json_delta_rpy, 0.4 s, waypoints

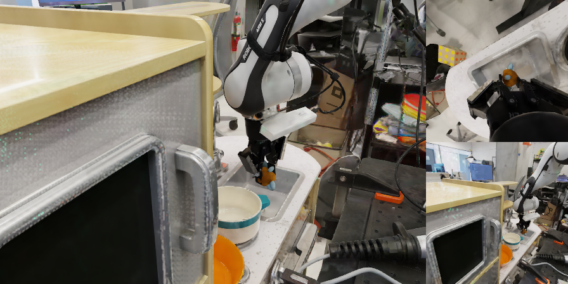R 570 -326 101, -11 -7 -99, 39 92 -11, 38. Camera 272 433 563, 46 -78 -42, -86 -51 0

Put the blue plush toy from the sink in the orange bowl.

{"arm": {"position": {"x": -15.0, "y": 9.7, "z": 34.0}, "rotation": {"roll": 0.3, "pitch": 2.1, "yaw": 0.2}, "grip": 0.01}}
